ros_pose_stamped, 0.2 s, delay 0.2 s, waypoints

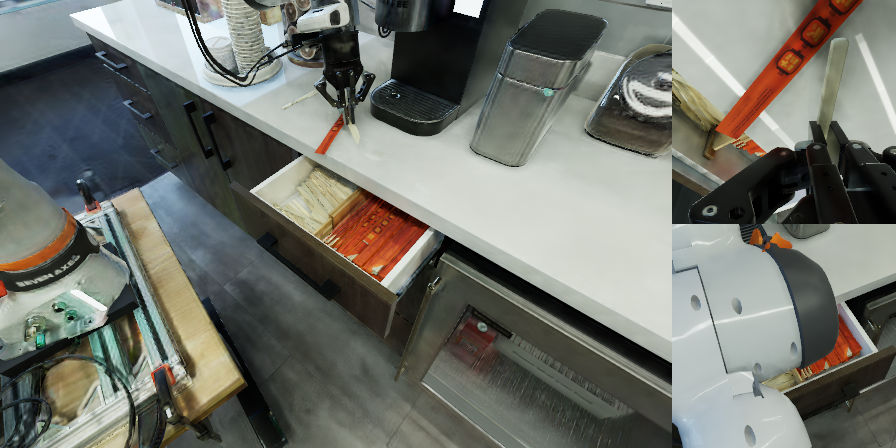R 593 -27 51, -10 -33 -94, 93 -36 2, 9. Camera 190 -531 451, 38 53 -76, 80 -60 -2
pose: {position: {x: 0.5930, y: -0.0271, z: 0.0512}, orientation: {x: 0.813, y: 0.554, z: -0.138, w: 0.109}}
gripper: {position: 0.0089}

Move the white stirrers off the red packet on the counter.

pose: {position: {x: 0.5910, y: -0.0231, z: 0.0692}, orientation: {x: 0.810, y: 0.560, z: -0.142, w: 0.098}}
gripper: {position: 0.0004}
